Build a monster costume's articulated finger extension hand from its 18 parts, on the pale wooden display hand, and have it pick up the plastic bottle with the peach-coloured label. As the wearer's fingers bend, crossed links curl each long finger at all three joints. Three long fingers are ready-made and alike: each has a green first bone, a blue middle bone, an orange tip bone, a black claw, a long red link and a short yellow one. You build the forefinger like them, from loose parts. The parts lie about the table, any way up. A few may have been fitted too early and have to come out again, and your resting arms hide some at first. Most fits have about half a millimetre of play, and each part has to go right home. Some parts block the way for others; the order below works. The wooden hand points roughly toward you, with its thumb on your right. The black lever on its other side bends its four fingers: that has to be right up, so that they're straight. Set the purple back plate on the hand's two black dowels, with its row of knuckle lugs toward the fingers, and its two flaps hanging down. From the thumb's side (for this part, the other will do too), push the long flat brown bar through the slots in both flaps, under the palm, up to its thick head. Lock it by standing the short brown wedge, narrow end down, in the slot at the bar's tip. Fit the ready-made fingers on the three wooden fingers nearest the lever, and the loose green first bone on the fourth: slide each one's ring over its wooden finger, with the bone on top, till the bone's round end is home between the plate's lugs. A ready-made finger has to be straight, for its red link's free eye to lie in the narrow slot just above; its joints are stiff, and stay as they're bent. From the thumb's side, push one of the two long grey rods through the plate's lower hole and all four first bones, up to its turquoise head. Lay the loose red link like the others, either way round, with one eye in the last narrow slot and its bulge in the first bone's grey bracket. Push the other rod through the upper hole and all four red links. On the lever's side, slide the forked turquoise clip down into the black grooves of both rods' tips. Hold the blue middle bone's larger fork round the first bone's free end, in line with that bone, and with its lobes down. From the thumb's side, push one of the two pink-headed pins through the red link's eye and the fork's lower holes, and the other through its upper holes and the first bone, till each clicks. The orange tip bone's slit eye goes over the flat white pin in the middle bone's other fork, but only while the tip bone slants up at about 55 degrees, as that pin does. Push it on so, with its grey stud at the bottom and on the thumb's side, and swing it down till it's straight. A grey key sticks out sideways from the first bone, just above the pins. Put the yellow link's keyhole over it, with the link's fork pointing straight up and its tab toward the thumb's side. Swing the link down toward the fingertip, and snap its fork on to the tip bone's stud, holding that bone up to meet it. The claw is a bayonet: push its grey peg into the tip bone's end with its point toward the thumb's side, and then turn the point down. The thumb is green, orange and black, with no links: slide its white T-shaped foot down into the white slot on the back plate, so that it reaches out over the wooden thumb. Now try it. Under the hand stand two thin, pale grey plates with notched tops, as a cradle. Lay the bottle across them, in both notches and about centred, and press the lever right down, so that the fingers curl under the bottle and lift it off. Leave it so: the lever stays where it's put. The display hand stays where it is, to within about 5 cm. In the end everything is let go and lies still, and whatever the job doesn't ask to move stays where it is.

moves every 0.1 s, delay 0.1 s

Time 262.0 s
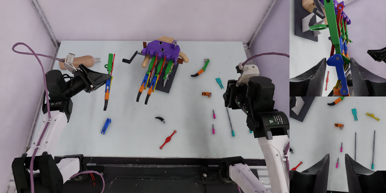C559 R572673354493557582600503506028 L459673375572512568538411476043

L559505510490521470490
L557508502491522472490
L543514502494517479490
L530518504497511485490
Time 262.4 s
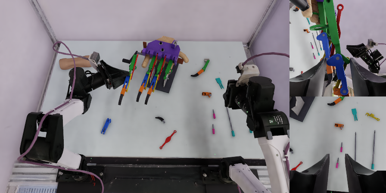C559 R572673354493557582600503506028 L478678380587499549506401487043

L515516509502505490490
L508514513505501494490
L503507511506499496490
L502501507506499497490
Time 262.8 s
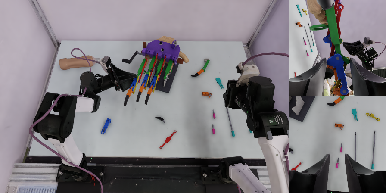C559 R572673354493557582600503506028 L484686382590494543497400493043

L501497503506499498490
L501499502505499499490
L501502502503499499490
L501504503
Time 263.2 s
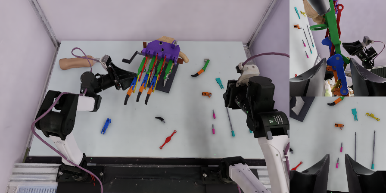C559 R572673354493557582600503506028 L484684383590491542495401489043

L501504502
L501504502
hold
hold
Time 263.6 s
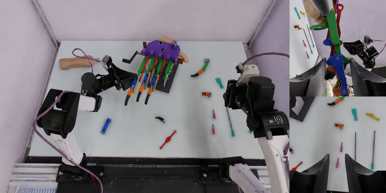C559 R572673354493557582600503506028 L485685383590490542495401488043

hold
L500501502
L500501502
hold
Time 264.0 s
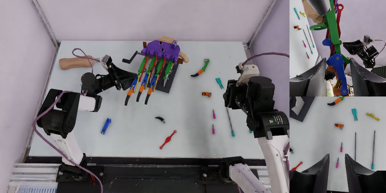C559 R572673354493557582600503506028 L485685383590490542494401487043

hold
hold
hold
hold
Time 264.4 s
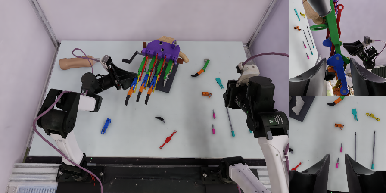C559 R572673354493557582600503506028 L485685383590489542494401487043

L500503502
L500505504499501501490
L500506506
L501504507
L501502507
L500501505
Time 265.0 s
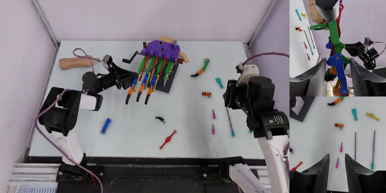C559 R572673354493557582600503506028 L485687385590490542495401488043

L500501502
hold
L499502499
L499502499
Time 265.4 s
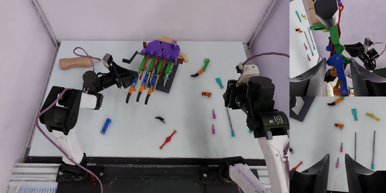C559 R572673354493557582600503506028 L485686386590490542495401488043

L499502499
L499502499
hold
hold
hold
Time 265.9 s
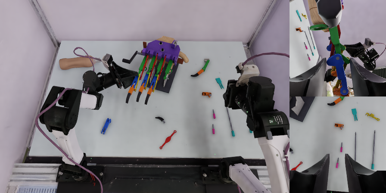C559 R572673354493557582600503506028 L485687386590490542495401489043

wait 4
L499498498
L497498495
L497497494
L498498497
L499498500
L499498500
L499498500
L499497500
L499497500
L499497500
L499497500
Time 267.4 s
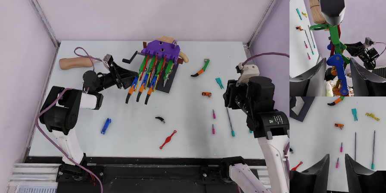C559 R572673354493557582600503506028 L485687386591491541495401489043

L499497499
L499497499
L499497499
L499497499
L499497499
L499497499
L499498499
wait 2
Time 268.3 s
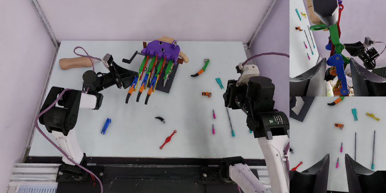C559 R572673354493557582600503506028 L485686386591490541495401488043

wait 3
L501501502
L501501504
L502501505
L502501507
L503501509
L503502510
L503505510
L504507511
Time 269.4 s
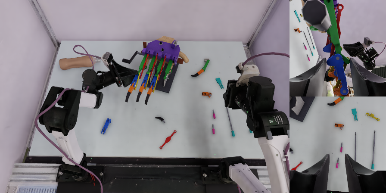C559 R572673354493557582600503506028 L485684387591489541495401486043

L504509512
L504509513
L500500500500500500490
hold
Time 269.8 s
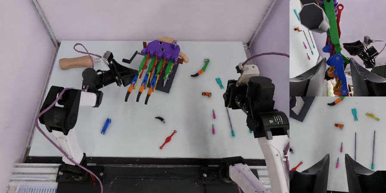C559 R572673354493557582600503506028 L485684387591490539495401486043

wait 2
L499502498
L498504495
L498506493
L498506493
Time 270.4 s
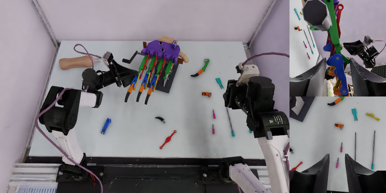C559 R572673354493557582600503506028 L485685386591490539495401487043

L498503495
L499500499503498499490
L500499503503498499490
L501499506503498499490
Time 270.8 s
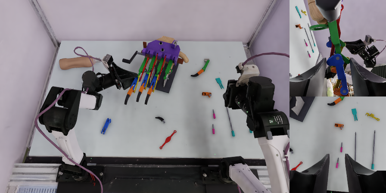C559 R572673354493557582600503506028 L485687384591491540495401488043

L502500507
L502500507
L502500507
L502500506
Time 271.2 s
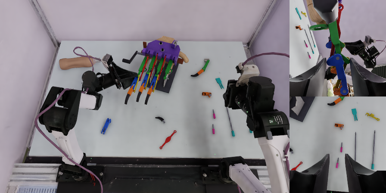C559 R572673354493557582600503506028 L485687385591490540495401487043

L502500506
L502500506
L502500506
L502501505
L502503503
L501504501
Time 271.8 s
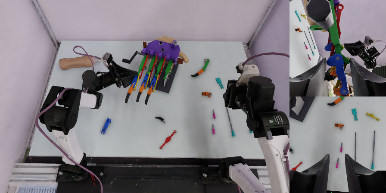C559 R572673354493557582600503506028 L485686386591489541495401485043

hold
hold
hold
hold
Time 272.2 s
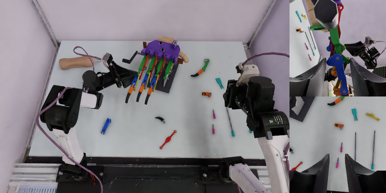C559 R572673354493557582600503506028 L485687387590489541495401485043

L501500501
L502501502
L502501503
L503501503
L503501503
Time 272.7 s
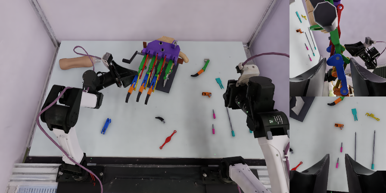C559 R572673354493557582600503506028 L485687387590489541495401485043

L503501503
L503501504
L503501504
L502501503
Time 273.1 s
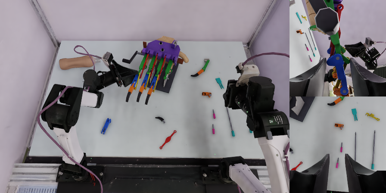C559 R572673354493557582600503506028 L485687388590489541495401485043

L502500502
L502500501
hold
hold
hold
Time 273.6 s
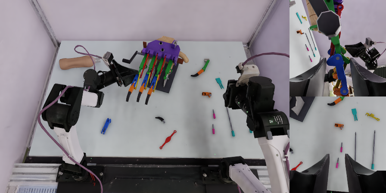C559 R572673354493557582600503506028 L486687389590489541495401485043

hold
hold
hold
hold
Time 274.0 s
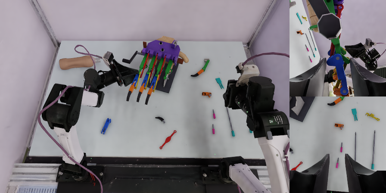C559 R572673354493557582600503506028 L486687389590489542495401485043

hold
L501500501
L501500502
L502500504
L502501504
L502501504
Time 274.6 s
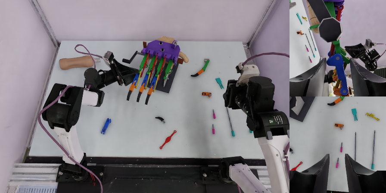C559 R572673354493557582600503506028 L486687390590489542495401486043

L502501504
L502500505
L502500505
L502500503
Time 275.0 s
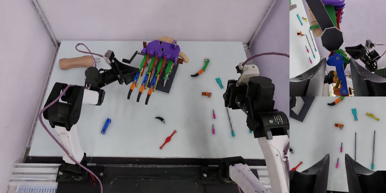C559 R572673354493557582600503506028 L487687391590489541495401486043

hold
hold
hold
L501501501500500500520
L501500501500500500520
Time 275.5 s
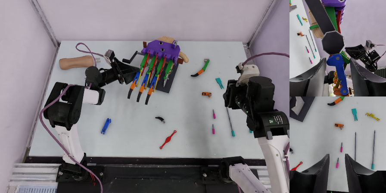C559 R572673354493557582600503506028 L487687392590489541495401486043

L501500501500500500519
L499503500
L498505500
L497504500
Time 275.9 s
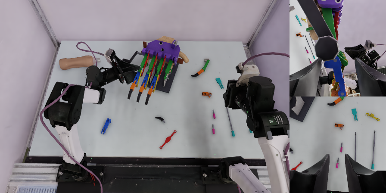C559 R572673354493557582600503506028 L488686392591488541494401485062

L498504500
L498503499
L499503499
L499503499
L499503498
L499503498
L499503499
hold
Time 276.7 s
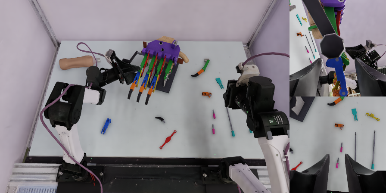C559 R572673354493557582600503506028 L488687392591489541495401486062

hold
hold
R505513507496501499500 L491500494
R510526514493502497500 L483500489
R519547522487503496500 L473499487
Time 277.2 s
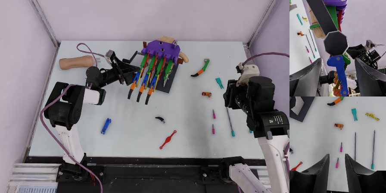C559 R573673355494557582600503505028 L487688391590490542495401487062

R524564527482502495500 L468491486503501500500
R529576524480501496500 L472476490507502499500
R530575519481499497500 L479463493510502498500
R529572510484498498500 L498443500514501497500
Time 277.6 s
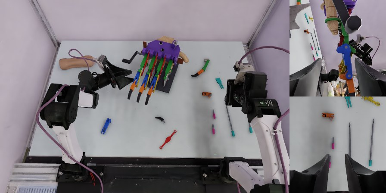C559 R582694361501574568600500498028 L477691391589493545497401490062

R528566506486497499500 L512428506516500496500
R523560501488496500500 L523411509518498495500
R519554497489496501500 L528403509517496494500
R513542495492496502500 L528403504515495493500
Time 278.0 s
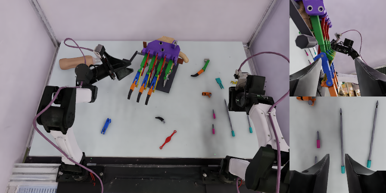C559 R591715362502585553600500496028 L480675393589484543494403477062

R510535494494496502500 L525405502514493492500
R504523495496496502500 L522407499512492492500
R500515496498496501500 L520407494511492491500
R497508497499497501500 L523407491506489489500
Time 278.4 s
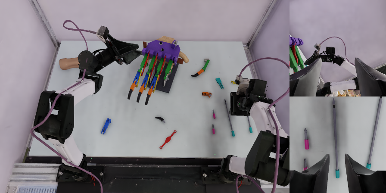C559 R595724361501588548600501496028 L489650393586472543489408463062

R496506496499497501500 L526407488503487487500
R496507495498498501500 L536429493491481487500
R496507494498498501500 L542450499481476487500
R496507494498498501500 L543492507471470493500
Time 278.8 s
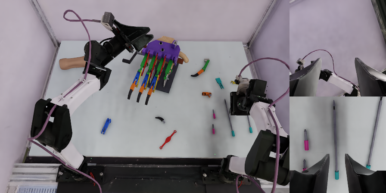C559 R595724361500588548600501497028 L500628389578462550482410460062

R497505496 L539525514466466499500
R498501498 L528552513466463506500
L517562509470462512500
L507568497475463517500
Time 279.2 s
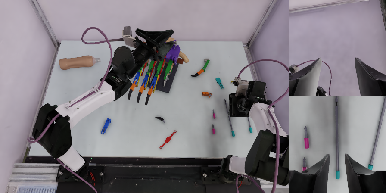C559 R595726360499588547600502499028 L518636388562483576490401486062

L501574489479464522500
L493576478483465526500
L486574471487466530500
L480563469492469530500
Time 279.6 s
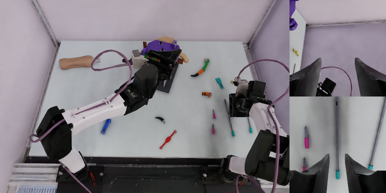C559 R595726360499588547600502499028 L523655381538510592511401506062

L475553470496471530500
L474541481499477525500
L475533489501481521500
L480522497501487514500
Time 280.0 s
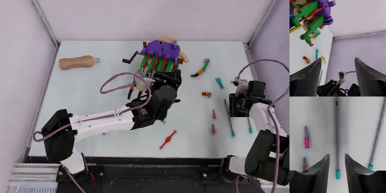C559 R595726360499588547600502499028 L521670371514520597534407514062

L485513500501491509500
L491505500501495505500
L494503499500497504500
L496503498500498503500
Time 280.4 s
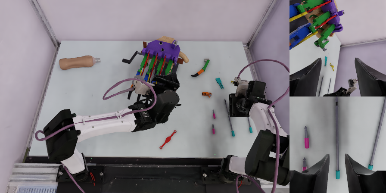C559 R595726360499588547600502499028 L517673371504519598540410516062

L497503498
L498502498
L499503498
L500502498
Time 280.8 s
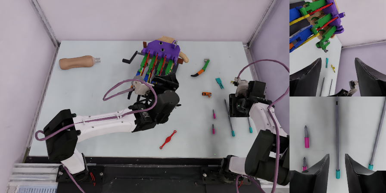C559 R595726360499588547600502499028 L516674371502519598540410516062

hold
hold
hold
hold
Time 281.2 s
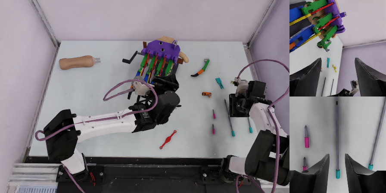C559 R595726360499588547600502499028 L516674371502519598542411517062

hold
R500509507
R501516513
R501517513
R501521514
R499519514
R499519514500501500500
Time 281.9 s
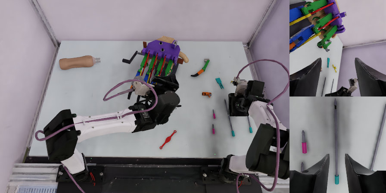C559 R595729363499588547600502499028 L516674371502519598542411517062

R498517510
R499516507
R500514507
R500515507
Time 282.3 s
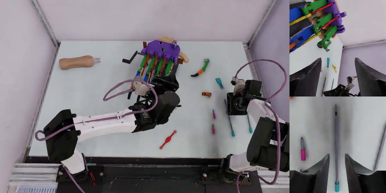C559 R595732365498588547600503499028 L516674371502519598542411517062

R499516505
R498517503
R498517502
R499515501
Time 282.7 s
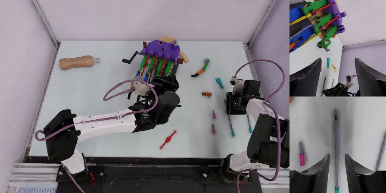C559 R595734367498588547600503499028 L516674371502519598542411517062

R499512501
R499510501
R499509500
R499509500
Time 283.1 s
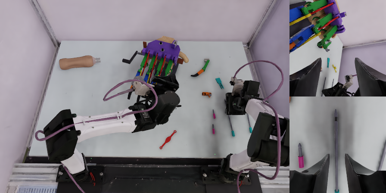C559 R595735367498588548600503499028 L516674371502519598542411517062

R499510499
R499509499
R499506499
hold
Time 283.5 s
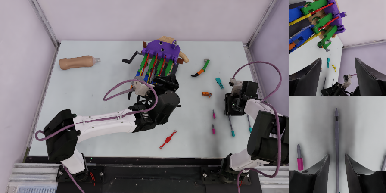C559 R595737367498589546600503499028 L516674371502519598542411517062

hold
hold
hold
hold
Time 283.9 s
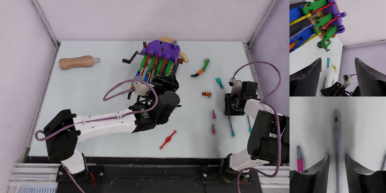C559 R595737367499588547600502498028 L516674371502519598542411517062

R500502499
R500503499
R500502499
R500502499
R500502498
R500502498
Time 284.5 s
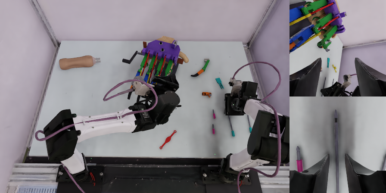C559 R595738368499588547600502498028 L516674371502519598542411517062

R500502498
R500502498
R500502498
R500502498
R500502498
R500502498
R500502498
R500502498
R500502498499500500472
R500502498499500500472
R499502498499499501483
R498502497498499501495
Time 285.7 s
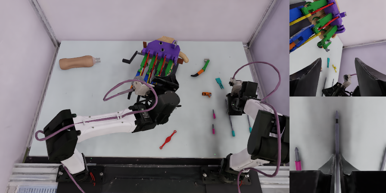C559 R596738368500588548600501498006 L516674371502519598542411517062

R498502497498499501495
R498502497498499501495
R498502497
R498502497
R498502497
R498502497
R498502497
R498502497
R498502497
R498502497
R498491496
R498479496
R498471496
R498463497
R499465502
